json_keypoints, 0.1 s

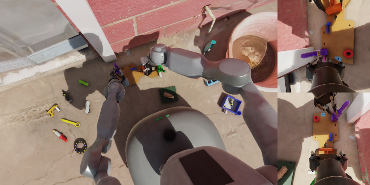R 505 5 34, 1 27 -96, 100 -2 0, 60. L 554 196 24, 53 0 -85, -85 2 -53, 19. Camera 312 99 1142, 5 -2 -100, -32 -95 0
{"right": {"points": [504.3, -27.4, 149.2, 465.2, 5.4, 33.5, 545.2, 3.8, 33.7]}, "left": {"points": [490.0, 197.1, 126.1, 537.2, 196.9, 14.2, 569.9, 196.1, 34.6]}}

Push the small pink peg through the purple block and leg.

{"right": {"points": [504.2, -27.5, 149.2, 483.0, 5.1, 33.5, 527.4, 4.2, 33.6]}, "left": {"points": [489.9, 196.9, 126.1, 537.3, 196.9, 14.2, 569.7, 196.1, 34.5]}}
